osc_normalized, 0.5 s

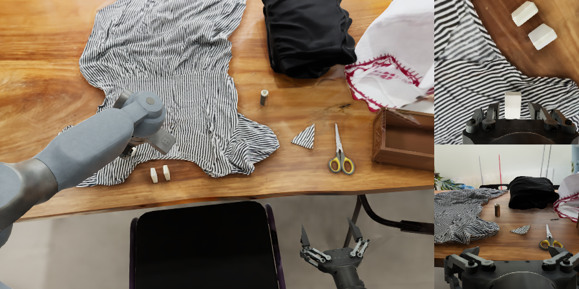R 420 -211 107, 95 15 -29, 15 -99 0, 103. L 650 289 26, 21 36 -91, -88 48 -1, 45. Camera 143 -7 966, 48 4 -87, 2 -100 -4

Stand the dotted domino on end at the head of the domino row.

[0.000, 0.000, 0.000, 0.000, 0.000, 0.000, -1.00, 0.004, 0.001, 0.014, -0.003, 0.003, -0.006, 0.74]
